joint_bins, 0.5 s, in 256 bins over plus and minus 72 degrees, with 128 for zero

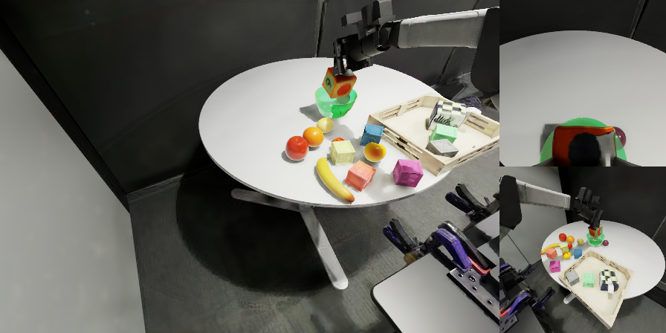R joints -6 143 126 -16 0 -1, 660 -76 176, 83 -10 -54, -11 -99 1, 65. Camera 37 514 559, 67 -23 -71, -40 -91 -8

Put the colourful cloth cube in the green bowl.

128 137 113 148 128 128 82
